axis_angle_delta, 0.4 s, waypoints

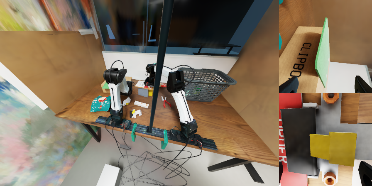R 417 56 140, 24 11 -97, -13 -98 -14, 96. L 316 406 135, 30 95 -13, 5 12 99, 70. Camera -296 9 621, 76 17 -63, 22 -98 0

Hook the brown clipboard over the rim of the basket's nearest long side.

right position: 0.0 0.0 -0.3; rotation: -0.68 0.46 -0.57 0.9
left rotation: 0.45 -0.01 0.89 0.1; gripper: 7.0
